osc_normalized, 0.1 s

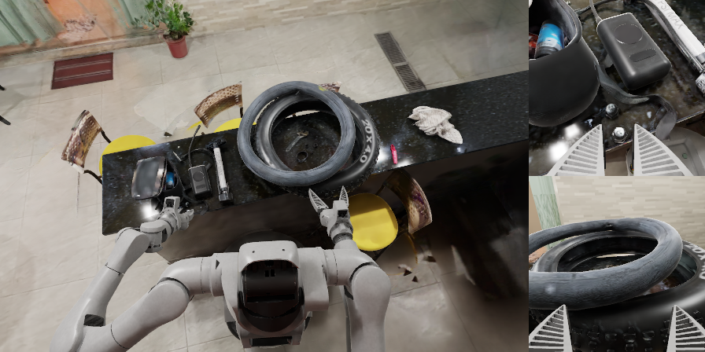R 349 -251 147, 92 2 -39, 2 -100 0, 118. L 339 320 33, 55 -9 -83, -17 -99 0, 35. Camera -130 14 1231, 46 -2 -89, -6 -100 -1

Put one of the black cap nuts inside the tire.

[0.000, 0.000, 0.000, 0.000, 0.000, 0.000, -0.97, 0.003, -0.002, -0.011, 0.000, 0.000, 0.000, 0.40]
